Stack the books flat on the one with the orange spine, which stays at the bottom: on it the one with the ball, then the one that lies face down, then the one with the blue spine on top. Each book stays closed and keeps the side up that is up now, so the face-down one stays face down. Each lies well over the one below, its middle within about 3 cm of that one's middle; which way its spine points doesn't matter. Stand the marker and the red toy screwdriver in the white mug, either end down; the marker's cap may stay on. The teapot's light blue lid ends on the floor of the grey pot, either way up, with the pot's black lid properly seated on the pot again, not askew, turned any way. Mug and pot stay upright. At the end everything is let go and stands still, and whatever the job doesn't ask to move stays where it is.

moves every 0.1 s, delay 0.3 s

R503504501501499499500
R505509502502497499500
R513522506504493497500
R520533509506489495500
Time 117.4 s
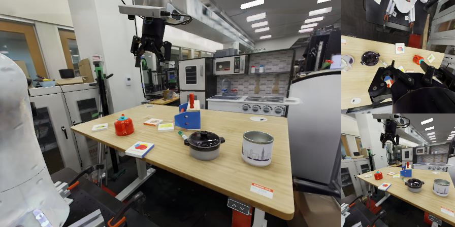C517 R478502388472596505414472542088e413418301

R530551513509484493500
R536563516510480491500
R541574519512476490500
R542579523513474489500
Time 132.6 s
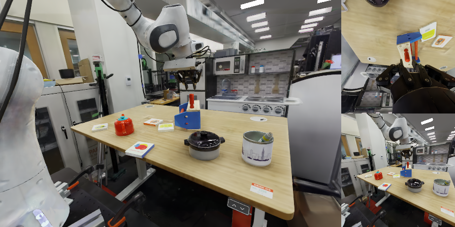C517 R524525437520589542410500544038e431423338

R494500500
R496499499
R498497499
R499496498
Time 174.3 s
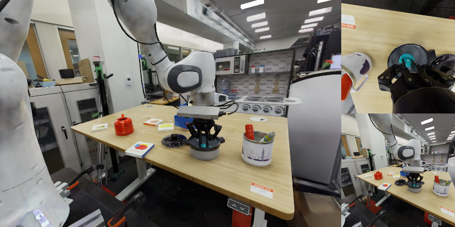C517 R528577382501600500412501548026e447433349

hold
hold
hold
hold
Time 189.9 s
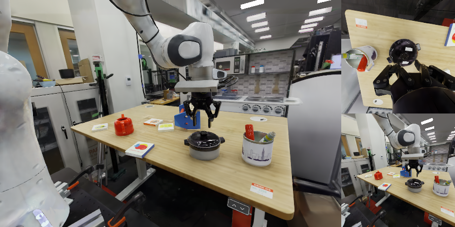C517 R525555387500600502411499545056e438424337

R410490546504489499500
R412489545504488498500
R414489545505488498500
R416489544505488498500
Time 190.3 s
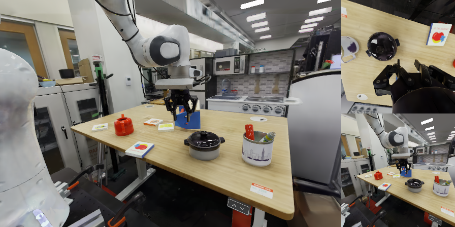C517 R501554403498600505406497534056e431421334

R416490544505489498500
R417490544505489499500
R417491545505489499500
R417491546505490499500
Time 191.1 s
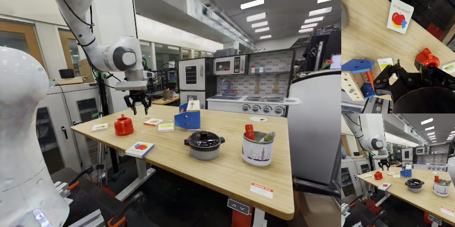C517 R451552434498599514400497507056e421420335

R423503559504490500500
R423507560504490500500
R423513561504490499500
R423517561503490499500
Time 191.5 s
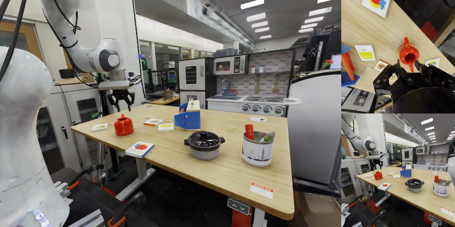C517 R430551446496598518400497495056e418421339

R424523561503490499500
R426527561503490498500
R429529560504490498500
R431530559504490498500
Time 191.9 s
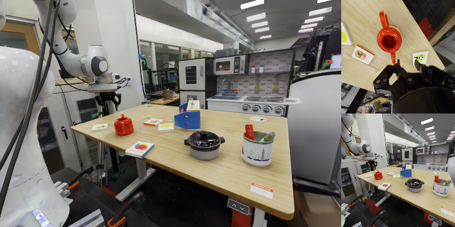C517 R402554463492597522402496482056e412427352

R440531554504492498500
R449532549503493498500
R465536540502496497500
R477540533502498498500
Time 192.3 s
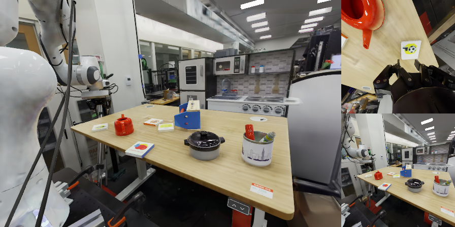C517 R381563478489596524405497470056e407437366

R488536526
R495530520
R497520515
R498511512
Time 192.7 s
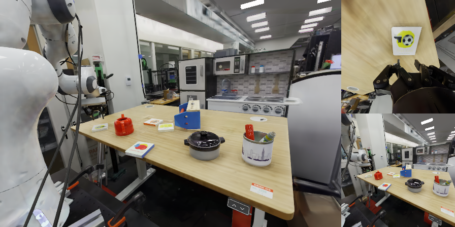C517 R372575486488596525406497466056e402447376

R498504510
R499500508
R499498506
R499497505
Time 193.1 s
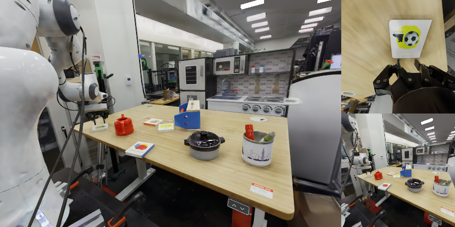C517 R371582489488596525406497466056e401453381

R499497504
R499497504
R499497504
R499498504
R500499502
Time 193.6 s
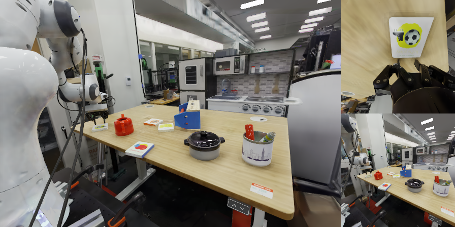C517 R371582489488596525406498466056e401454381

hold
hold
hold
hold
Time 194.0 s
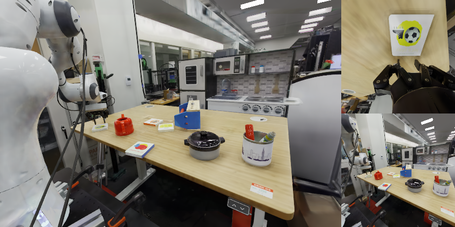C517 R371581490490596526406499467056e401454381

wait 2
R502500498
R503500496
R506499490
R508499485
R509498476500499500500
R509496469
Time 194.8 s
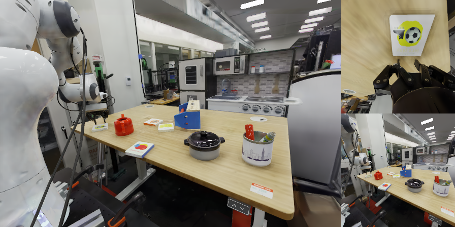C517 R371581490490596526406500467056e401454381

R510493463
R511490459501498500500
R512490454500497500500
R513490453500496500500
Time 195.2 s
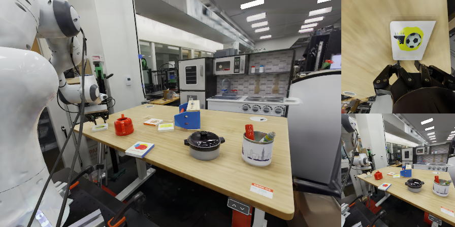C517 R372583487491596526406500467056e401453380

R512490452500494500500
R511490452500492501500
R509490452501489501500
R509490452501487501500
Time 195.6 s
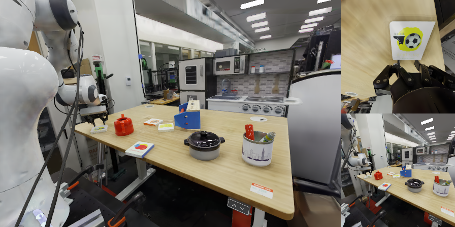C517 R374583480491596526406500466056e402449377

R509490453501486501500
R509490453501485500500
R509491456501486500500
R509491460501487500500
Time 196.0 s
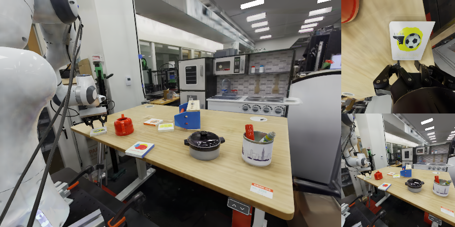C517 R376583469487596526410500457056e406444374

R508491466501489500500
R507491470501490500500
R506492475501493500500
R505492479501494500500
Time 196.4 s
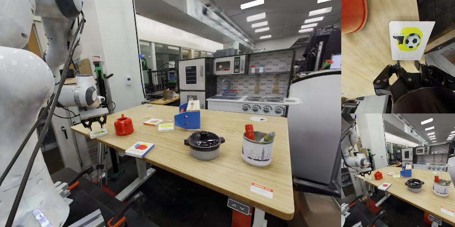C517 R378583461484596524415499448056e411441372

R504492482501495499500
R504492484501496499500
R504492485501497499500
R504492485501497499500
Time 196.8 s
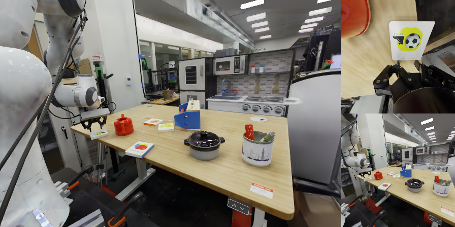C517 R378583459483596524417499444056e414440371

R504492485501497499500
R503492486
R503493489
R502495493
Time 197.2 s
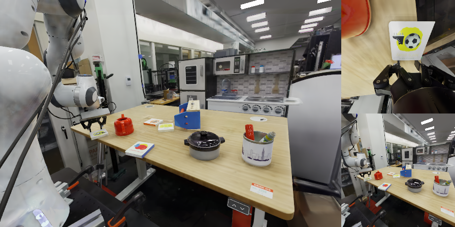C517 R379583458483596524418499443056e414440370

R501497498
hold
R498502503
R498503503
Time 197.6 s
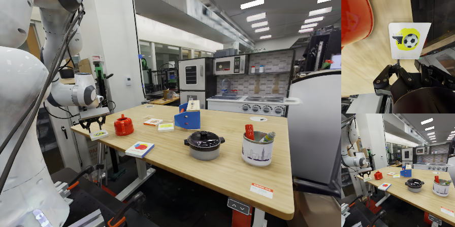C517 R380581454483596524419500442056e414437368

R498503503
R498503503
R498503503
R498503503
R498503503
R498503503
R498497503500501501533
R498492503500501501533
R499478503500500501532
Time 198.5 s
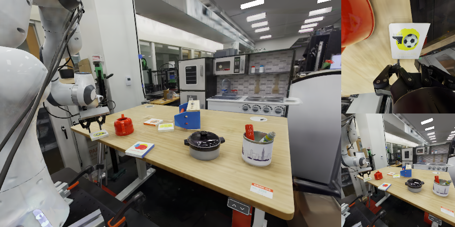C517 R380581454483596524419501442056e414437367

R501465501501500502518
R507462495505500504505
R514462489508500506500
R517477485510499506500
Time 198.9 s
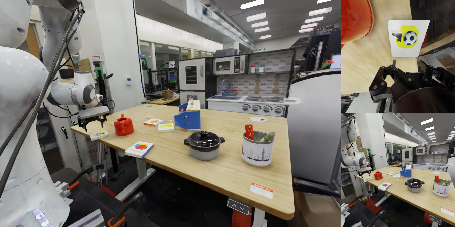C517 R378579456482595525419500442086e415436367

R518494483510499505500
R511513490507500503500
R500527498504500502500
R491531505
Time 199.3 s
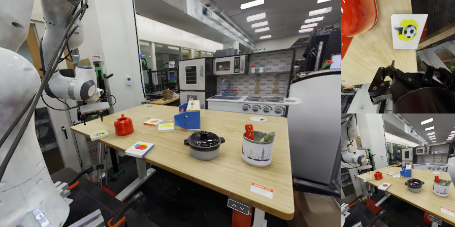C517 R379570457475591533419499441089e422434363

R488530509
R490524511
R493517511
R497511509
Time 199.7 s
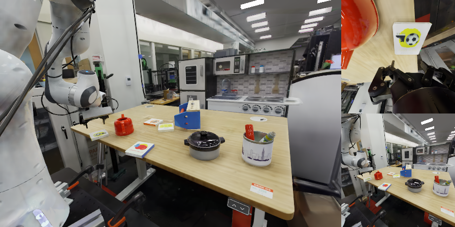C517 R381575455473589537419500441089e426437366

R499507507
R500504505
R500502504
R500502503
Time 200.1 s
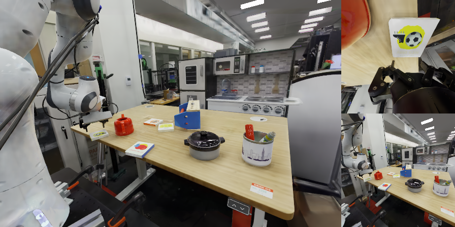C517 R379580457472589536419499441089e426441371

R500502503
R499502502
R499502501
hold
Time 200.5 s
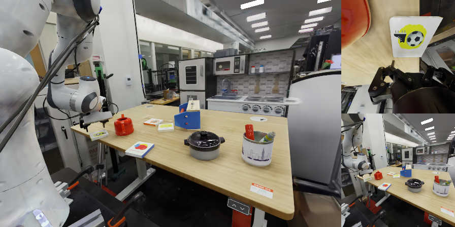C517 R379581457472589537419499441089e426442371

hold
hold
hold
hold
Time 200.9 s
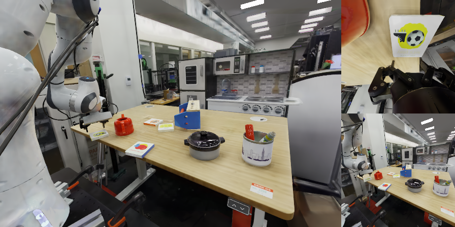C517 R379581458473589537419500441089e425442372

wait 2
R500499500500500500467
R501499500500500500467
R501499500500500500468
R501499499500500500486
R502499498
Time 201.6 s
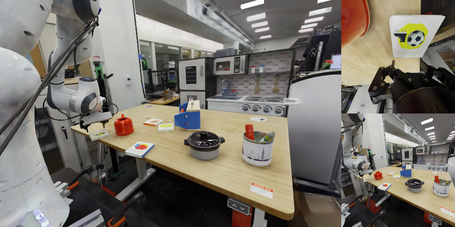C517 R379581458473589537419500441070e425442372

R503499496
R506499492499500499500
R509498488498500499500
R510499485496501497500
R511499482493501495500
R509497482493501495500
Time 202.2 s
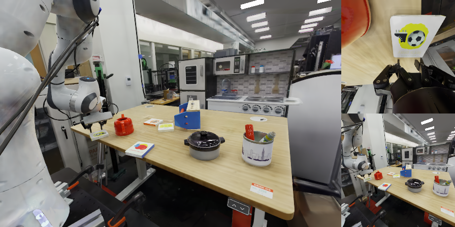C517 R379581458473589537419500441056e425442372

R507494485493500494500
R505492486494500495500
R505492488495501496500
R505492490496501497500
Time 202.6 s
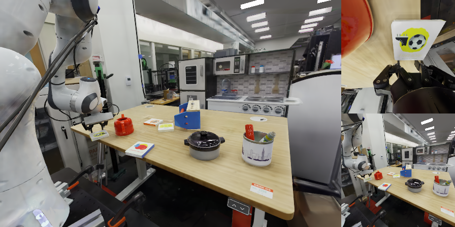C517 R381583456475591534419500442056e423441371

R504493491497501498500
R504493491497502499500
R504493492497502499500
R503493492497502499500
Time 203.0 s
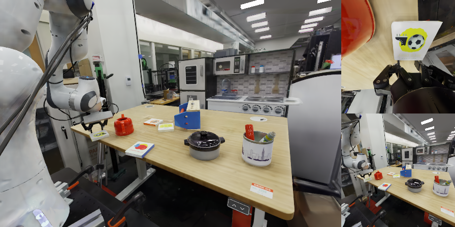C517 R382583455477592531419500441056e420440370

R502493493
R501495494
R500498495
R500501497
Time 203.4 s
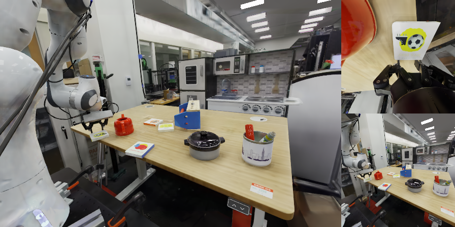C517 R383582454478593529418499442056e420438368

R500502499
R500503501
R500503502
R500502502
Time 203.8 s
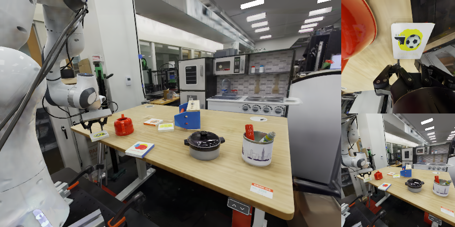C517 R383580452479593529418500443056e419437367

R499502502
R499502502
R499502502
R499502502
R499502502
R499499502498502501532
R499496502496505502533
R499487501488512503532
R499477502482519505518
R500466501476525506505
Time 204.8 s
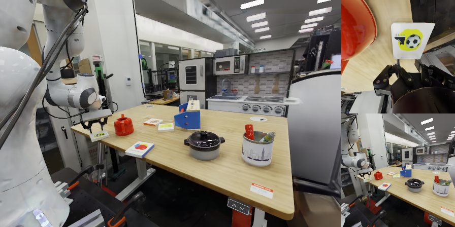C517 R383581452479594528417498444071e418436366

R501456498473529506500
R506458484470531507500
R511464471469532507500
R516473459470534509500
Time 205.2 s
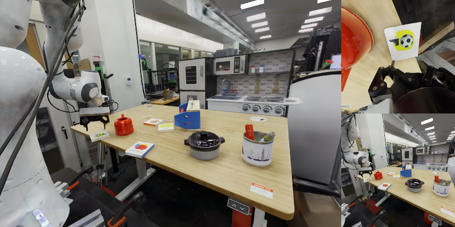C517 R383577451478597511408483465088e417434364

R520479453471536510500
R520484455481537514500
R520487458492537516500
R518490464505534516500
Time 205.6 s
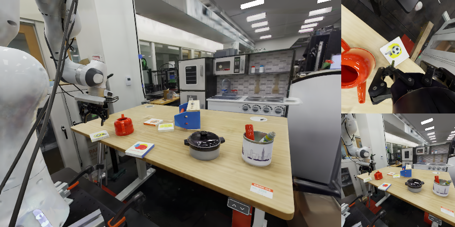C517 R386568441469594488405470506088e417430357

R516492467515530515500
R514493472522526512500
R512494475523521509500
R511494481519515504500
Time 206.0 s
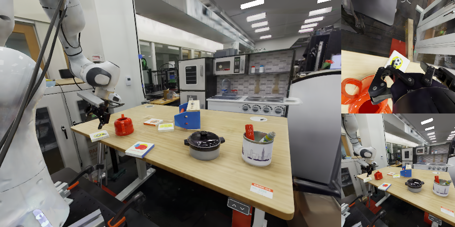C517 R389566433447585501423452541088e419426351

R511494485520515504500
R510493489522517506500
R510496490526520509500
R510499489527521510500
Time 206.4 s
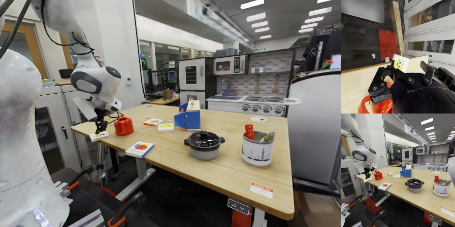C517 R391567428442576529438435545088e418423344

R510510492522520511500
R510521496516520511500
R505534503509516511500
R500544509504513510500
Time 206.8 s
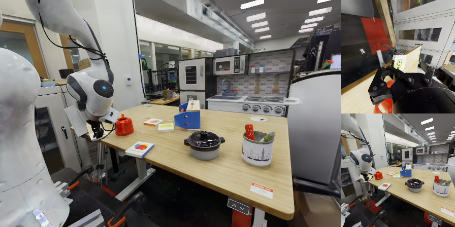C517 R392567425444558559456419538088e419423344

R496543514501508507500
R494538518500505505500
R494527519500502502500
R495518518
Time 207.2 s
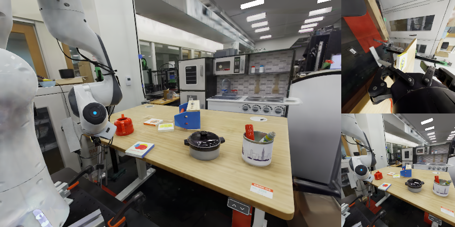C517 R392573424448548571469413538088e424427351

R497510514
R497506511
R497503507
R496503505
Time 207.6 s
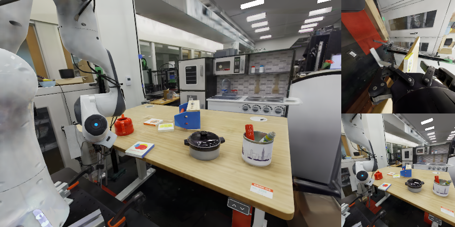C517 R391582428449547572474412540088e429434362

R496503504
R496503503
R496503503
R497503503
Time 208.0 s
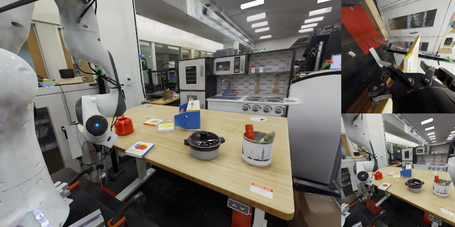C517 R391582429449547572474412539088e429435363

R497503503
R497503502
R498503502
R499502501
hold
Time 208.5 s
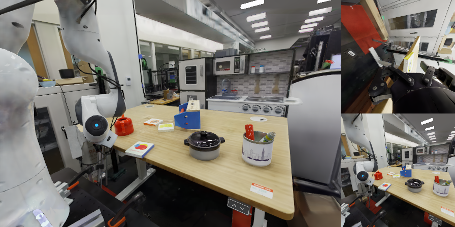C517 R390582430449547572473412538088e429435363

hold
hold
R501498499
R501498499
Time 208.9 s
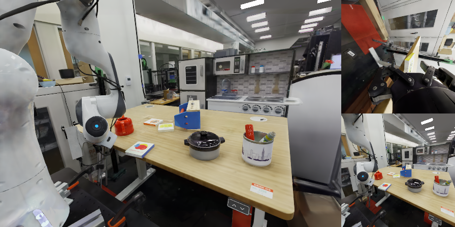C517 R390583430449547572473412539088e430436364

R501498499
R501498499
R501498499
R501498499
R501498499500500500460
R501498499500500500460
R501498499500500500460
R501498499500500500460
R501492499500500500460
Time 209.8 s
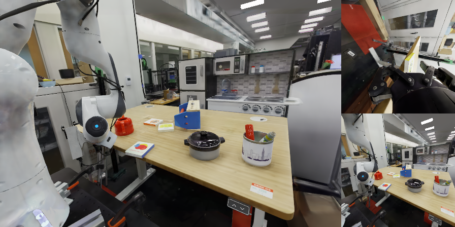C517 R390583430449547572473412539070e430436364

R501487500500500500460
R500471500500500500467
R501460499499500500474
R501445498498501500476
